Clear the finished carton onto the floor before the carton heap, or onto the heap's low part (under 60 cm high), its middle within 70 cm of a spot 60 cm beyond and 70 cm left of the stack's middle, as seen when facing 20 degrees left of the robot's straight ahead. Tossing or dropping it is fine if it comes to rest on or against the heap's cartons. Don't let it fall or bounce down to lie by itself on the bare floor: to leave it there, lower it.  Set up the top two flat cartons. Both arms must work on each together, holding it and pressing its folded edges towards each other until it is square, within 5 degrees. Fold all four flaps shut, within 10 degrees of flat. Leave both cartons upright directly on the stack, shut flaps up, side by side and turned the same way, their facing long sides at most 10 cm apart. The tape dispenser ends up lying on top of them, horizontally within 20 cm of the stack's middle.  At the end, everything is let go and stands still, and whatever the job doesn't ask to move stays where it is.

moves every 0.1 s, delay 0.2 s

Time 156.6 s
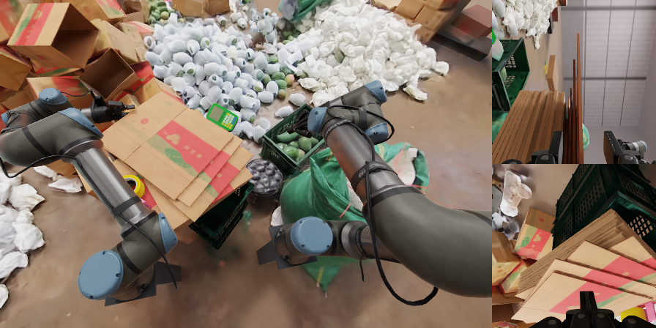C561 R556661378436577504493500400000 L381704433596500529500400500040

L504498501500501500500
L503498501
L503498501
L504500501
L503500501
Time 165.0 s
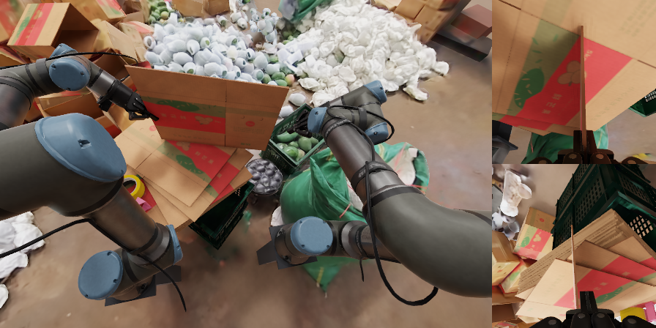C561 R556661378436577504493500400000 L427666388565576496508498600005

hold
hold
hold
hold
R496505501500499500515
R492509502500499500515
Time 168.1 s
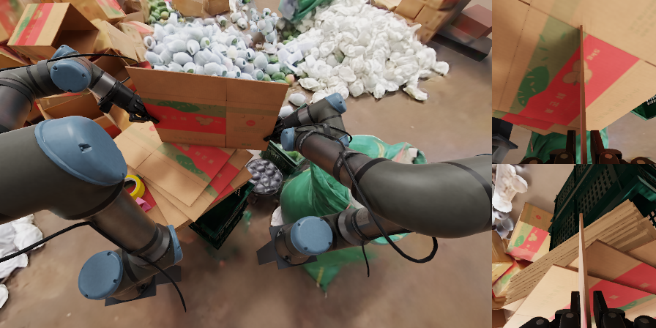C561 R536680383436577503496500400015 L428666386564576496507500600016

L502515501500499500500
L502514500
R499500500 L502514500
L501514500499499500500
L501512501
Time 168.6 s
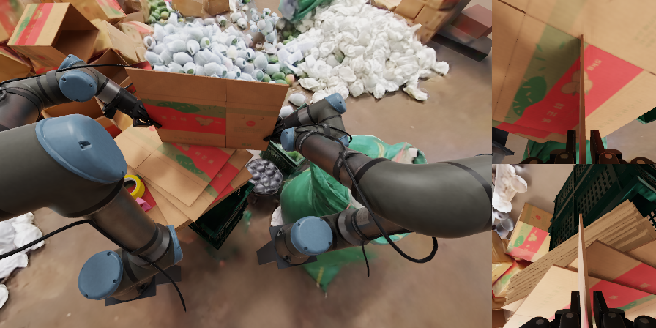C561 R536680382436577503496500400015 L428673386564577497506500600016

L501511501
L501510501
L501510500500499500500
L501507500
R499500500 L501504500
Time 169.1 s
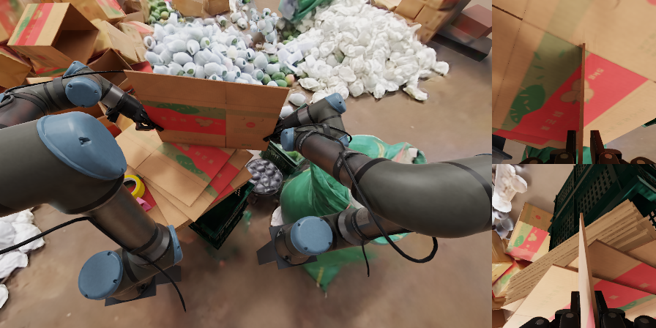C561 R536680382436577503496500400015 L429679386564577497505500600016

R498500500 L501500501
R498500500
R498500500 L502500501
R499499500 L502499501
R499498500 L502498500
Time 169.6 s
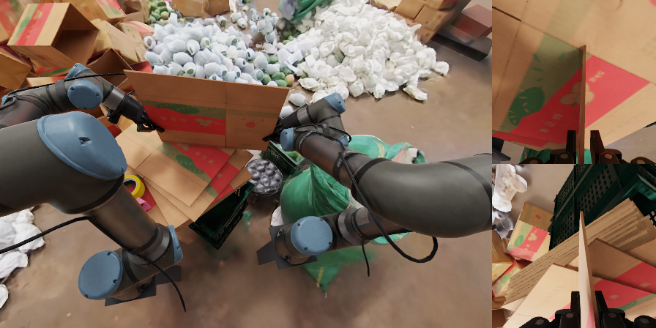C561 R535680382436577503496500400015 L429680386564577497504500600016

R499497500 L502497500
R498496500 L502497500
R498496500 L502497500
R498496500 L501496500
R499496501500500500505 L501496500500500500505
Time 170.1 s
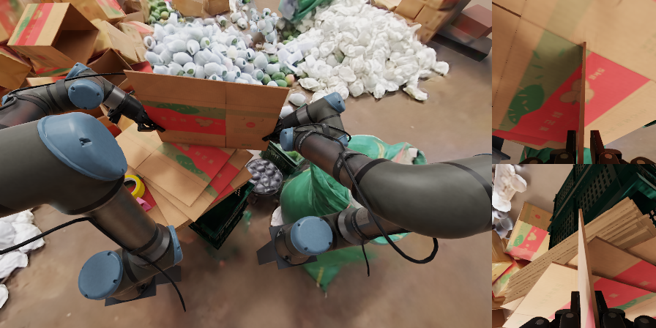C561 R534679382436577503496500400015 L430679386564577497504500600016

R499496501500500500505 L501496501500500500505
R499496500500500501508 L502496501500500500508
R499496500 L502496501
R498496500500500500508 L502496500501500500508
R499496501500500500505 L501496500501500500505
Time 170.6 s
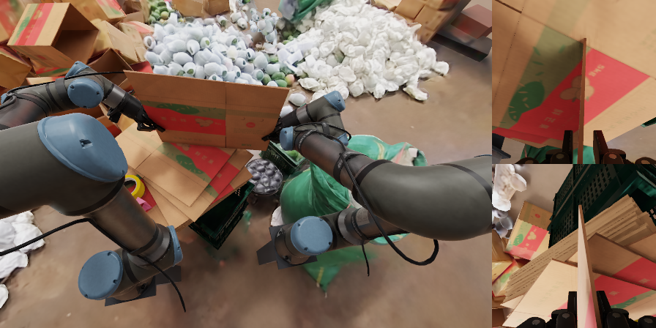C561 R534678382436577502496500400022 L431678386564577497504501600023

R499496500500500500509 L501496500500500500508
R499496500500500500505 L501497500
R499496500500500500509 L502497501500500500508
R498496501 L502498500500500500505
R498496500501500500508 L502497500500500500508
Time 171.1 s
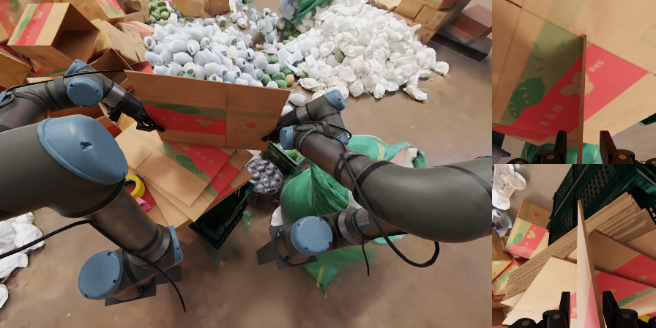C561 R533677382436577502496499400033 L431676386564577497504500600033

R498496500501500500505 L502496500500500500505
R498496500501500500519 L502496500500500500519
R498497500500500501516 L502497500500500500516
R498497500500499501530 L502498500500500499530
R498496500500499501521 L502498500500500499519
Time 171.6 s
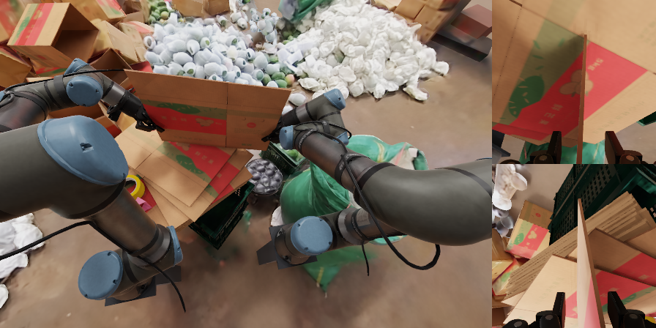C561 R533676382436577503496500400042 L431676386564577497504500600042

R499497500500500500530 L502498500500500499530
R500498500500500500519 L500499500500500500519
R500499500500500500515 L500499500500500500515
hold
hold
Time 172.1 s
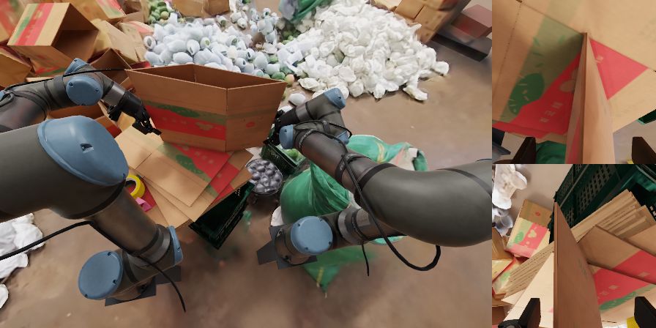C561 R532675382436577502496500400085 L432675386565576497504500600086

hold
R500505503500499500500 L499505500500499500500
R500511504500498500500 L499511500500498500500
R500515506500497500500 L499516499500497500500
R500515505 L499517499500497500500
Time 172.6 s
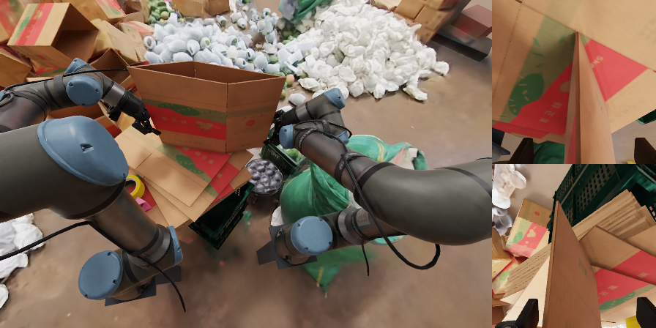C561 R532676383436577502497500400087 L432676386564576498503500600088

R500515506500497500500 L498517499500497500500
R500515505500497500500 L498517499500497500500
R500511504 L499512499
R500511503500498500500 L499512499499498500500
R500512505500498500500 L499514499499497500500
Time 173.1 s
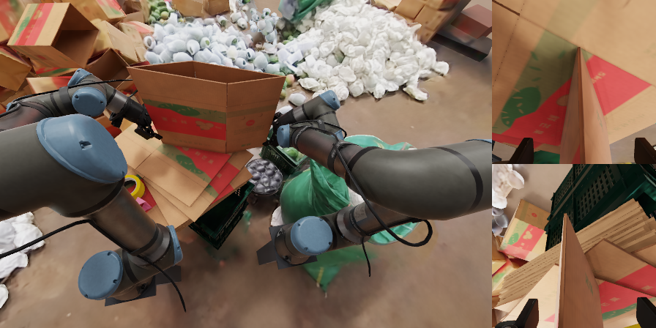C561 R532682385436577499501500400087 L431682386564577501499499600088

R500515505500497500500 L498517499499497500500
R499514506500497500500 L498516499500497499500
R499513505 L498515499
R500512505500498501500 L499514499500497500500
R500511504500498501500 L499513499
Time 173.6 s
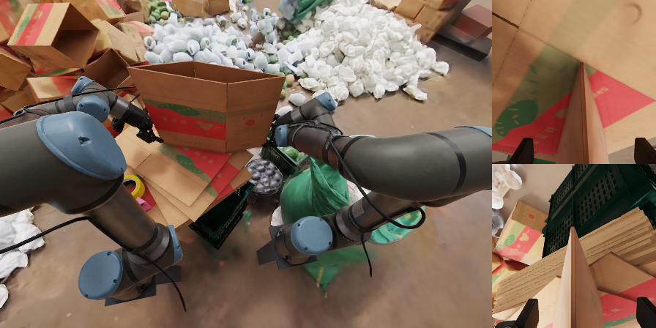C561 R532689387436577496505499400087 L430688386564577503495500600088

R500508502 L499509499
R498503501 L500505499
R498500500 L502502499
R497500499 L503501500
R497500499 L503500500
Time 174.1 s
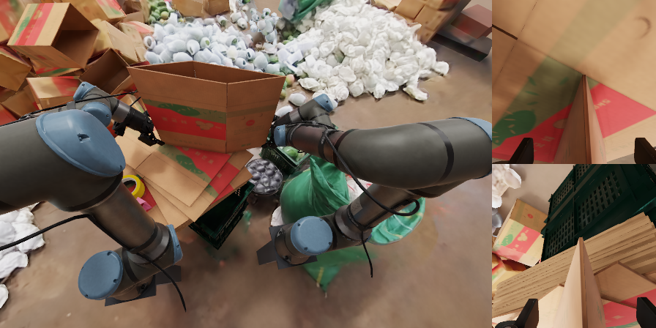C561 R532692389436576495507500400087 L430692386564577505493500600088

R498499499 L502499501
R499498499 L501498501
R498497499 L501497501500499499500
R497495499501499500500 L502497500
R497494499 L503496501
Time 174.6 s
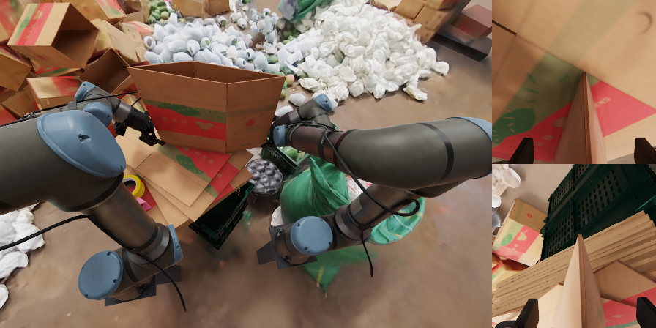C561 R531692388436576495507499400087 L431692386564577504493500600088

R497494499 L503495501
R496493498 L504494501500499500500
R495493498500499500500 L504493501
R495492498 L505493501
R495492499 L505494502
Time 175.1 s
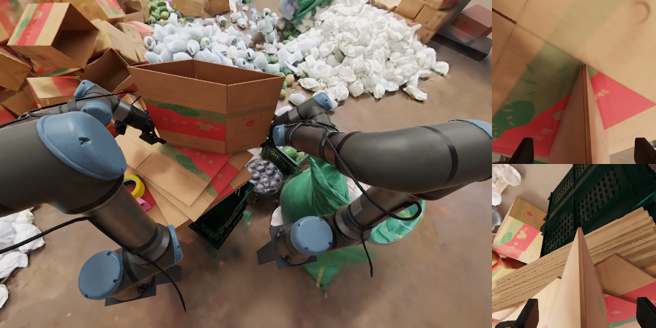C561 R530690388436576495508500400087 L432689386564576505492500600088

R494491498500499500500 L506493502500499500500
R493491498 L506492502
R495494499 L504494501
R498497500 L502498500
hold
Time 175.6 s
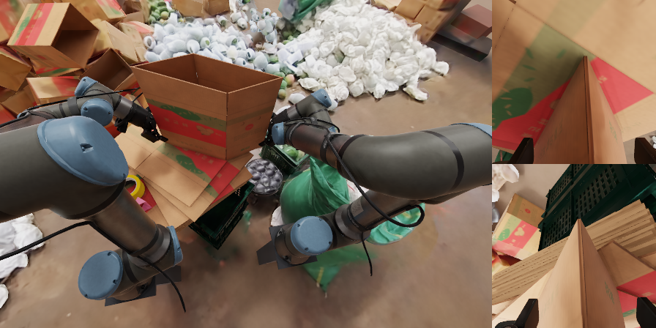C561 R528687387436577494509500400087 L435686387564577506491500600088

hold
hold
R501505501 L499506500
R502511501 L497512500
R503516502 L496517500
R504517502 L495517499
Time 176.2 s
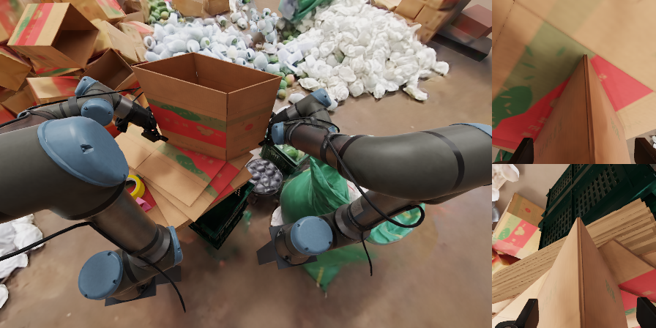C561 R528687387436577494509500400087 L435687387564577506491500600088

R503514502 L496514499
R501508500 L498509499
R498503499 L501504500
R498501499 L502502500
R497500499 L503501500
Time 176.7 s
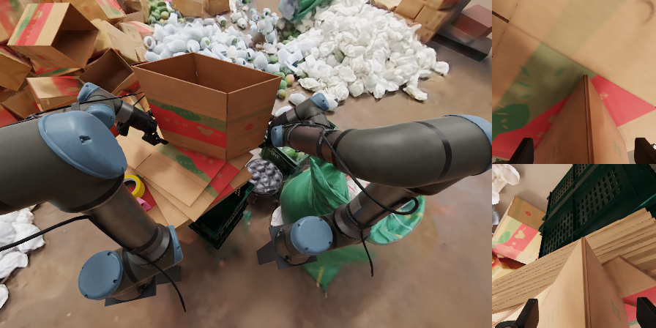C561 R529692388436577494509500400087 L433692387564576506490500600088

R497500499500499500500 L502501500
R497499498 L502500500500499500500
R497499498 L503499501
R496498499 L504498501
R495498499 L504498501
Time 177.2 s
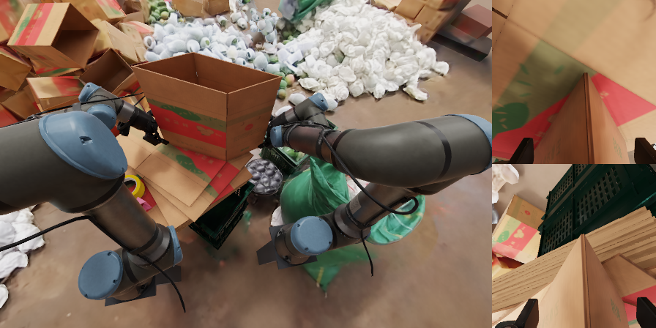C561 R528692388436577494510500400087 L434692387564577506490500600088

R495497498500499500500 L504497501500499500500
R494496498 L505497502
R494496498500498500500 L506497502
R493496499 L507497502500499500500
R493496499 L507496502
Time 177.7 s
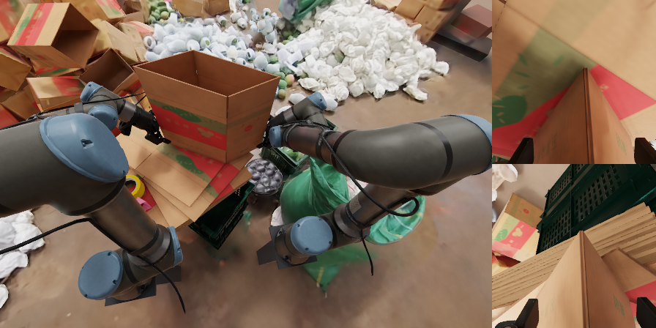C561 R526691387436577493511500401087 L436691387564577507489500599088

R491496498500499500500 L508496502
R491496498 L508497501500499500500
R492496498500498500500 L508497501
R493496499 L507497501500498500500
R494497499 L505498501
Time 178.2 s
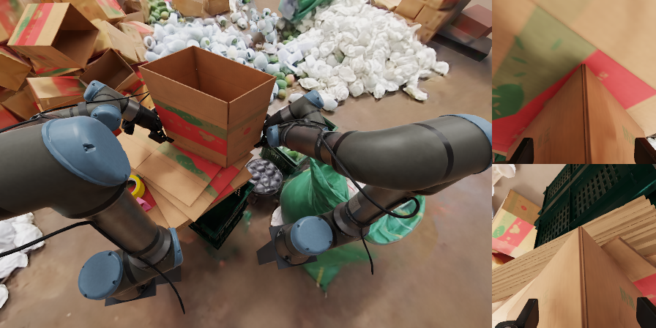C561 R522690387436577492513500401087 L440689388564577508487500599088

R494497499 L505498501
R495498499 L505498501
R495498499500499500500 L505498501
R496498499 L503498501
R496498499 L503498501500499500500
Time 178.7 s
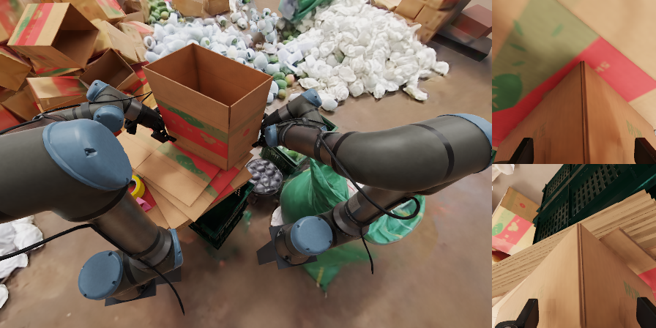C561 R520689386436577491514500401087 L442688388564577509486500599088

R496498499 L504498501
R496498499 L504499501
R496498499500499500500 L504500500
R496498499 L503500500
R497499500 L503499500500499500500
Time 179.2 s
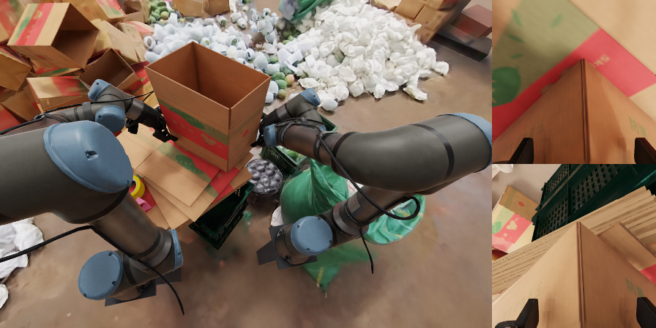C561 R519688386436577490514499401087 L444687389564577509485500599088

R497499500 L502499500
R497499500 L503499500
R496499499500499500500 L503499500
R497499499 L503499501
R497499499 L503499501
